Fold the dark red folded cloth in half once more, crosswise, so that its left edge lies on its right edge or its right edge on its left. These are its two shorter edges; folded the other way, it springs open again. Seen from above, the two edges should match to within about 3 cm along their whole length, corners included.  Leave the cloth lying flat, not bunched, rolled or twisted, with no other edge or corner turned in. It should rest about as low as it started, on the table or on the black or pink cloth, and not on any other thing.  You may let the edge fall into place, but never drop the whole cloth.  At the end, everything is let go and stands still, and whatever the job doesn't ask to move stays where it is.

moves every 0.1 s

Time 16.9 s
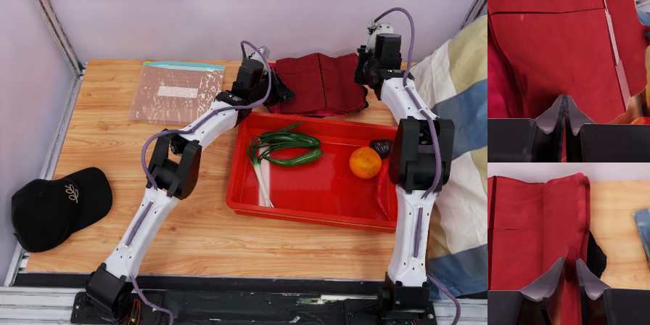C559 R579720459495555584600509500010 L531730448569537562563427474000

R498488502503498501492 L497519496495500503500
R508504501 L496519496495500503500
R513510501499504498492 L496519496495500503500
R514510501499504498492 L497519496495500503500
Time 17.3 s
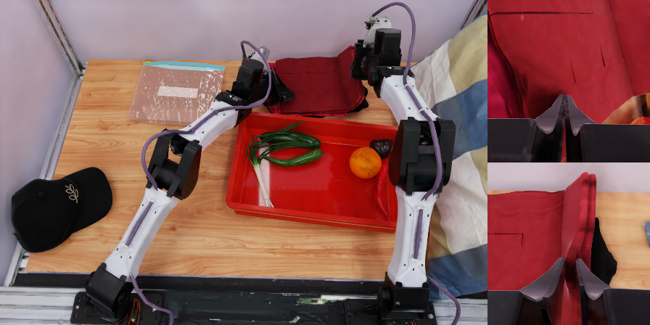C559 R574715459489551585599511506010 L531730448569537562563427474000

R512510501499503498492 L497519496495500503500
R510510501499503498492 L497519496495500503500
R509509501499503499492 L496519496495500503500
R506509501 L497519496495500503500
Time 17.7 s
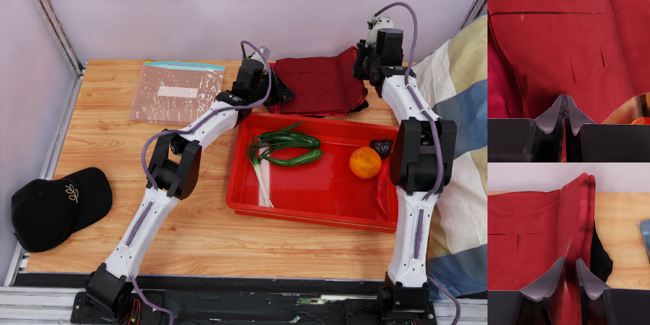C559 R576715459491551585599511505009 L531730448569537562563427474000

R503509501 L496518496495500503500
R501508501 L497519496495500503500
R501508501 L496519496495500503500
R500506501 L497518496495500503500
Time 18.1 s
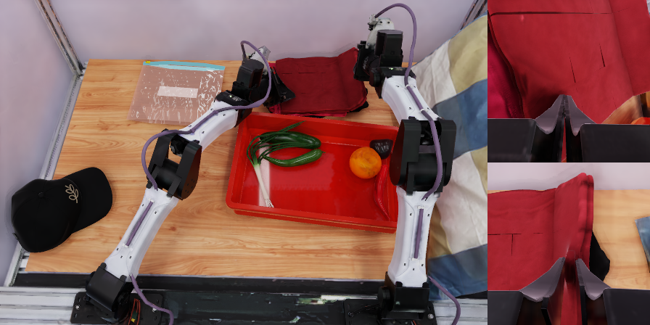C559 R577716459492552585599510503009 L531730448569537562563427474000

R499503500 L496519496495500503500
R498502500 L496518496495500503500
R498501500 L496519496495500503500
R498500500 L496519495495500503500
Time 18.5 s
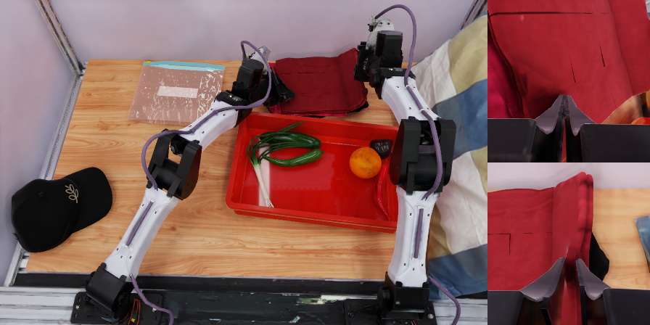C559 R577717459493552585599510503009 L531730448569537562563427474000

L496519495495500503500
L496519496495500503500
R494493500500500499492 L496519496495500503500
R488486500 L496519495495500503500
R479477499501500497492 L497519495495500503500
R468467499501499497492 L496519496495500503500
R457461498502499496492 L496519496495500503500
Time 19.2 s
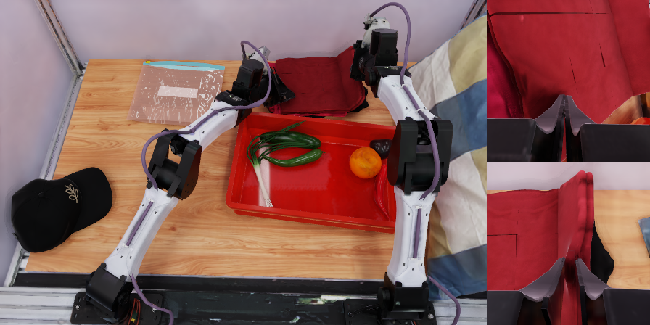C559 R575716459494553585600508502009 L531730448569537562563427474000

R453457497502499496492 L496519496495500503500
R466464496502501497492 L496519496495500503500
R469466496502502497492 L496519496495500503500
R470470496502503497492 L496519496495500503500
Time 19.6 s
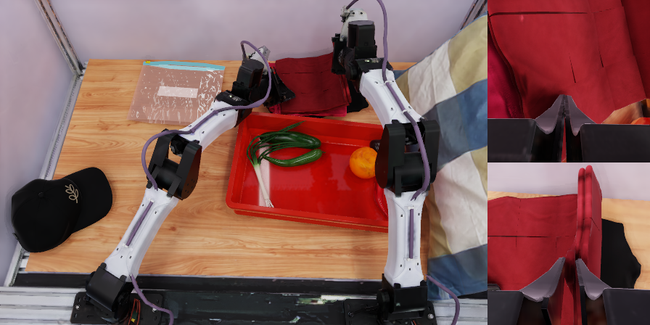C559 R560709460493552585600504506009 L531730448569537562563427474000

R476472497502504497492 L496519495495500503500
R467478496502503498492 L496519495495500503500
R461486496502503498492 L496519495495500503500
R468492497501503499492 L496519495495500503500
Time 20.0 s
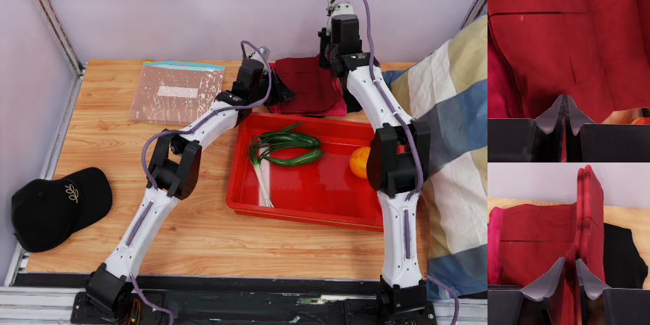C559 R551703459496550587600499506009 L531730448569537562563427474000

R464500497 L496519495495500503500
R461508497 L496519495495500503500
R471511497499503501492 L496519495495500503500
R473519497499503501492 L497518496496500503500
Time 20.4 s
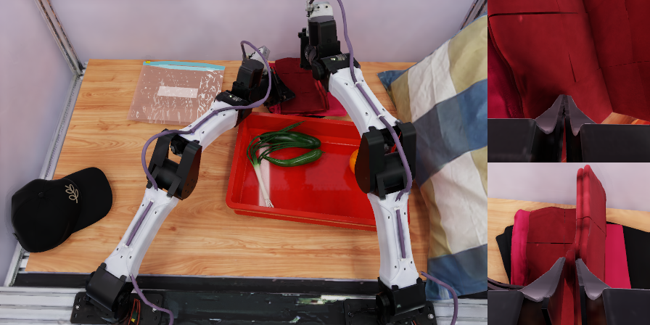C559 R539703459494548588600499507009 L531730448569537562563427474000

R477525498499503501492 L497517496496500503500
R484528499499504501492 L497517496496500503500
R490527500499505500492 L497517496496500503500
R495517500500505499492 L495502499496500503500
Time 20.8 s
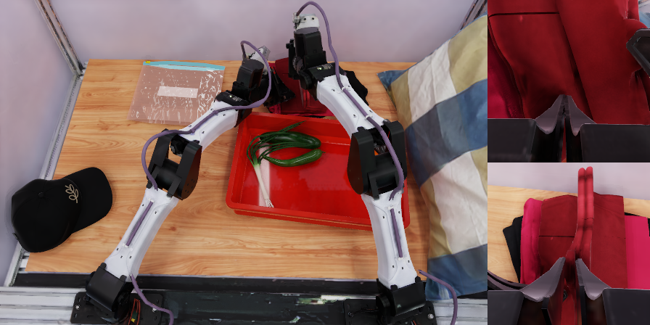C559 R533712458494550586600499508009 L531730448569537562563427474000

R496505501502505499492 L492488502496500503500
R498501500502504499492 L492486502496500503500
R500502501501504498492 L486475503500501503500
R500502501501504497492 L482463504504503503500
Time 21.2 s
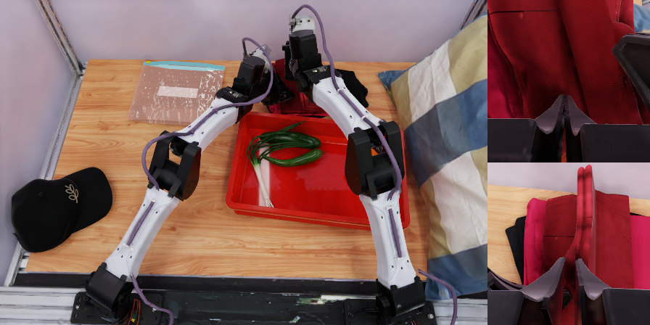C559 R531712458495549587600498507009 L531730448568542560565428475000

R501502501501504496492 L480456506507503503500
R498502501501504494492 L469446507509504507500
R497503501501504492492 L459438507511504510500
R497503501501503491492 L457435507511504510500
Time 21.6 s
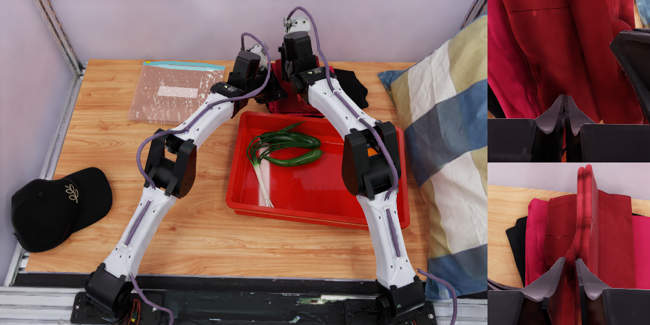C559 R529713458497548588600494506009 L524729448565549558572436473000

R500502501500503493492 L469436508511504505500
R498503500500503490492 L471430504513502505500
R500502500500503492492 L485427504514502500500
R501502498499502493492 L493421506516502496500
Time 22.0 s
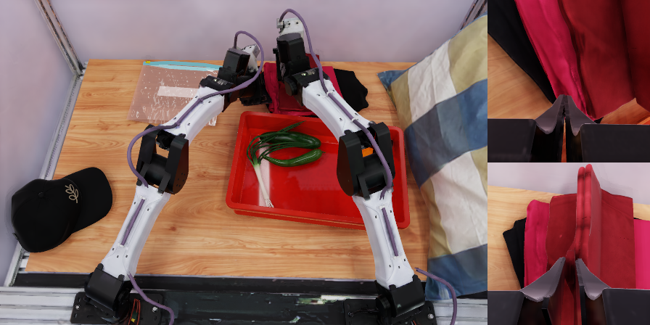C559 R528714459501547588599489505009 L514732445559560554579445473000

R502502497498502495492 L499415513518501492500
R503501497498502497492 L501420515517500491500
R504501497498502497492 L501425515516500491500
R503501497498502497492 L501426515516500491500
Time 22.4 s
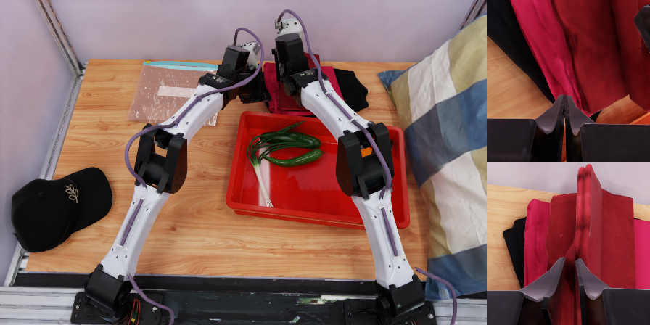C559 R528714459501547588599488505009 L514730445559559554579446472000

R503501497498502497492 L501427515516500491500
R499504497498502493492 L489425511516499496500
R495507497499501490492 L479432506515498501500
R490510498499501486492 L469448496511498506500
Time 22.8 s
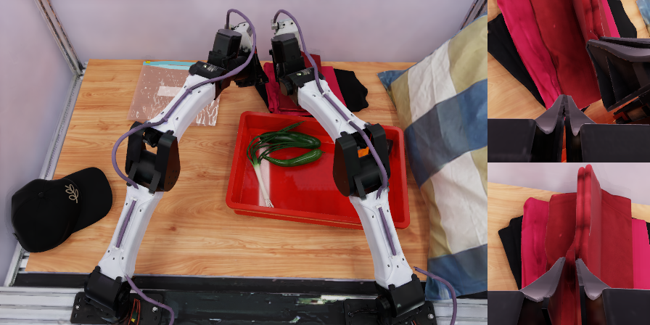C559 R528714459505547588598483504009 L511713448561551561578447467000

R488513497500500484492 L462471489507497510500
R489514498500501483492 L459490487504497512500
R493510497500500488492 L470503491502497510500
R494510499500500489492 L471501490503497510527
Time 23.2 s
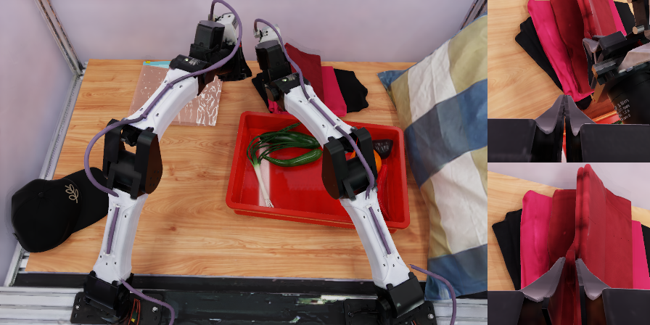C559 R524718458513545588594466504009 L499702444554552566583456466002

R494510498499500490492 L471498486503498510527
R493511499500500489492 L465495479503498511522
R494510499500499492492 L473490486504498508500
R495509499499499494492 L472488485504498507527
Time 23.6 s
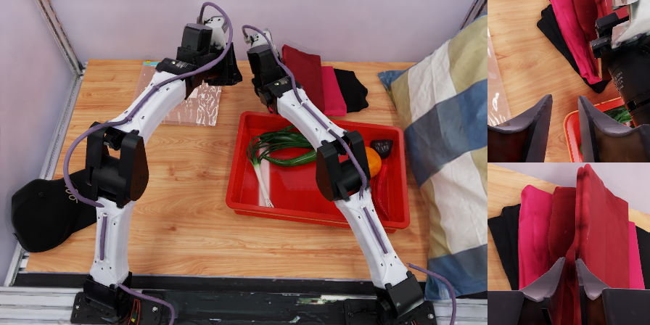C559 R523719458518544588590456504009 L489699438549555568587464466031

R496508500500499496492 L473492482503498508527
R496508500500500496492 L469500474501498509519
R496508499 L476501481500498508500
R497506500 L477498479501498507527
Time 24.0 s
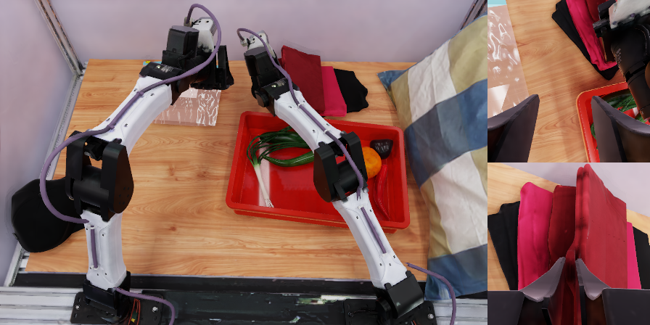C559 R522720458520543588588452504009 L482695431545556569589470466054

R497506500 L477498476500498508527
R497505501 L472503466498498509518
R497505501 L478502475499498507500
R497505500500499501514 L478501474499498507509
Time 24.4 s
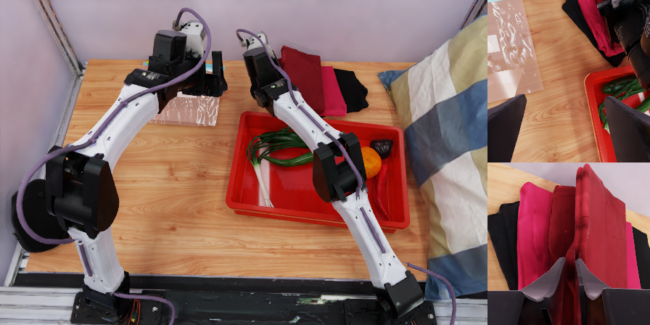C559 R522720458521542588587451503009 L475690423541556572591476466081

R498505500499499501514 L479504471498498507509
R498505500499499501513 L483512474496498507507
R497493499499499505511 L485511477496498506500
R497480498500500508510 L487510483496498506500
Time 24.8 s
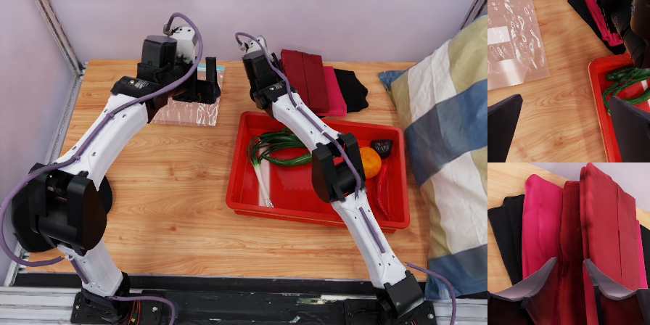C559 R521724457520545587587452505028 L470686415539556573592480466089

R499462494500500512527 L491516488495498505500
R503446491500501516521 L493518492495499504500
R504443491501501515514 L496519496495499503500
R510428488502501517521 L497519497495499503500
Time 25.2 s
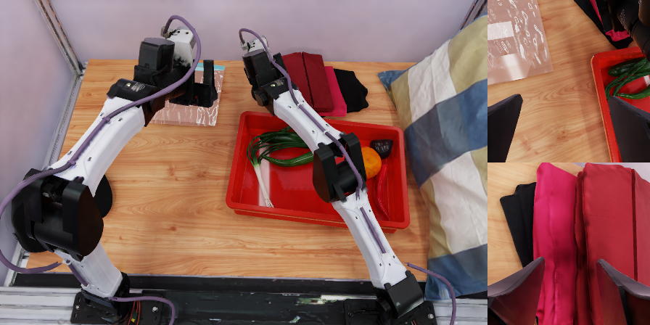C559 R520724454515552584591460508055 L469686413538557573592482466089

R511428493505502514521 L497518498495499503500
R515426490505502515515 L497517498496499502500
R516434488504502514500 L498516498496499502500
R513451488502501511500 L499513499497499502500
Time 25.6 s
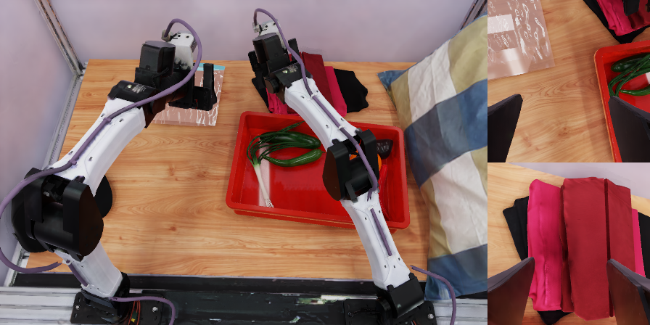C559 R523710452511552584595470506072 L468689412537560572593482467089

R514454488502500510512 L500507501
R514457489503500510512 L501505502
R514459488502500509509 L502504502
R513455490504501509500 L502504501
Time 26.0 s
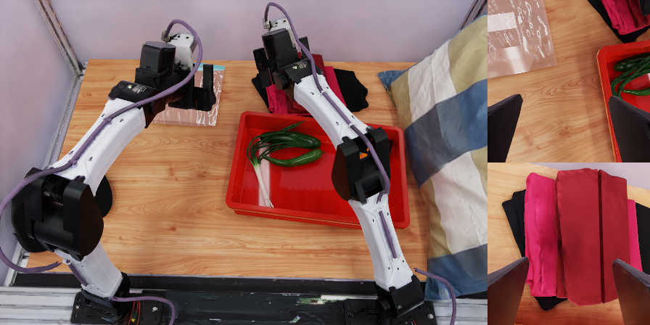C559 R526707449508555583597476506084 L467689412535560572593483468089

R511453493505501508500 L502504501
R509459493505500507500 L502502501
R509462493504500506505
R510464493504500506505
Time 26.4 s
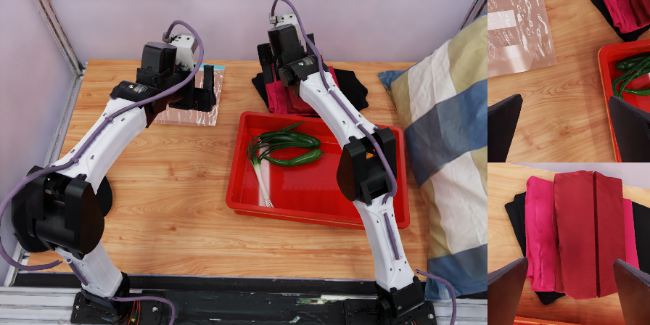C559 R527703447507556583598480506087 L467691412535561571593483468089

R510462494504500506500
R511461493505500506500 L501498500
R510461494505501505500
R508463494505501504500
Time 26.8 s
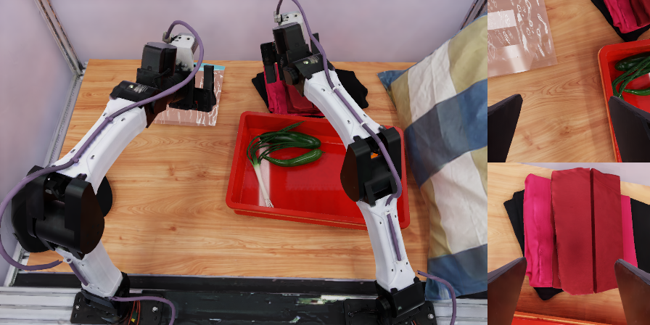C559 R529702446506557582598482506089 L467691412535561571593483468089

R506464497506500504500
R505466497505500504500
R505466497506500504500
R506466497506500503500
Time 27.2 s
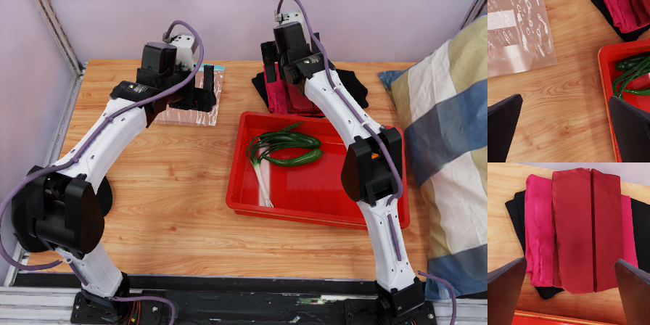C559 R529702446505557582598483506089 L467691412535561571593483468089

R506467498506501503500
R504474500505500502500
R501487501503500501500
R499499502
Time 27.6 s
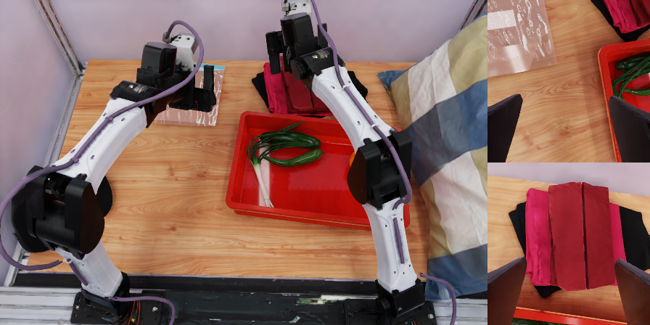C559 R531692445504553585599485504089 L467691412535561571593483468089

R497505502
R497504502
R498504502
R498504502
R498504502
R498504502
R499504502
R500504502
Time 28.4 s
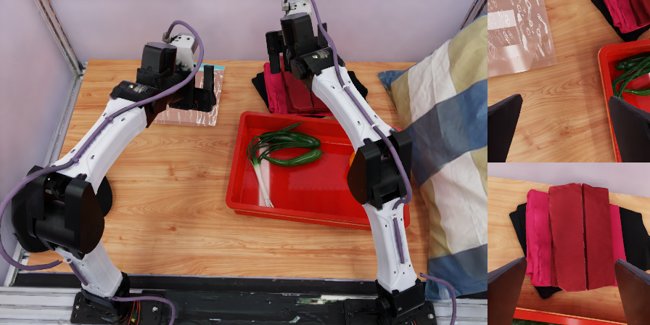C559 R531692445504552585599485504089 L467691412535561571593483468089

R500505502
R499505501
R499505501
R500504501
R500503500
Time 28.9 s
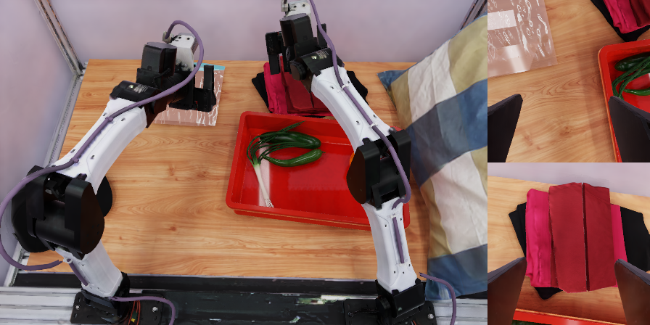C559 R531693446504552585599485504089 L467691412535561571593483468089

R500500500
hold
hold
hold
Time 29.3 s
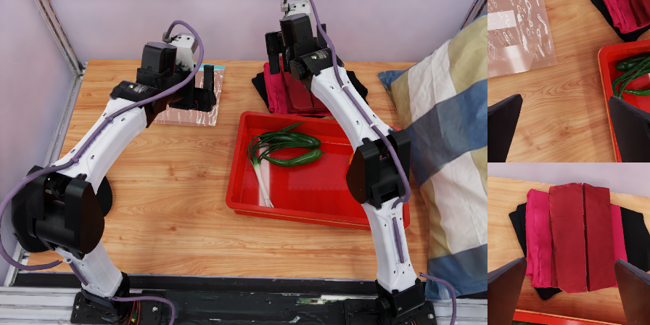C559 R531693446504552585599485504089 L468691413535561571593483468089

hold
hold
hold
hold
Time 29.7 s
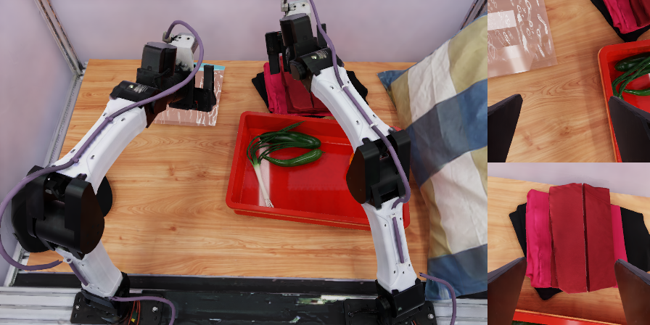C559 R531693446504552585599485504089 L468691413535561571593483468089

hold
hold
hold
hold
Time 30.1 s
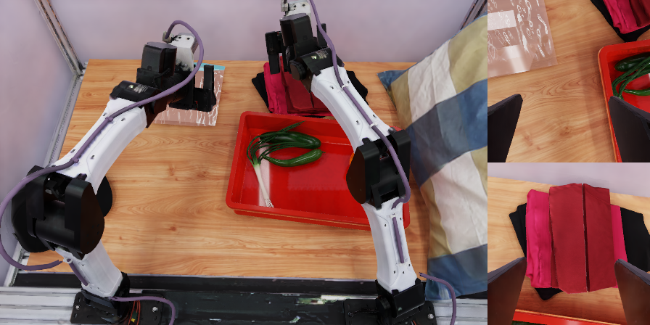C559 R531693446504552585599485504089 L468691413535561571593483468089

hold
hold
hold
hold
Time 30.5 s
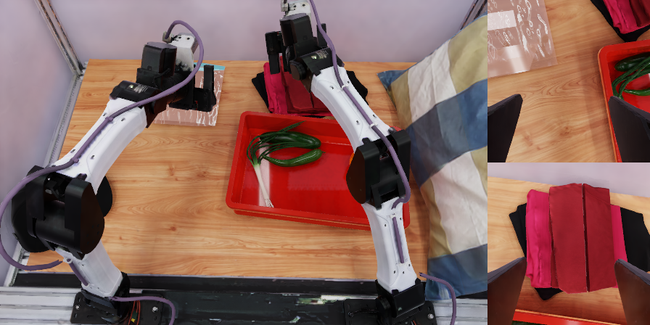C559 R531693446504552585599485504089 L468691413535561571593483468089

done
